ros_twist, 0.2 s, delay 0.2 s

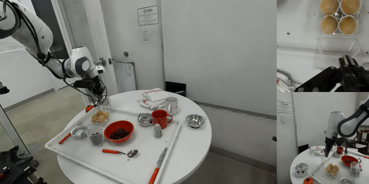R 706 209 156, 17 2 -99, -16 99 -1, 0. Camera 133 -518 585, 73 53 -43, 53 -84 -13

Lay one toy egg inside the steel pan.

twist: {linear: {x: -0.114, y: 0.005, z: 0.001}, angular: {x: 0.06, y: 0.13, z: -0.71}}
gripper: {position: 0.040}
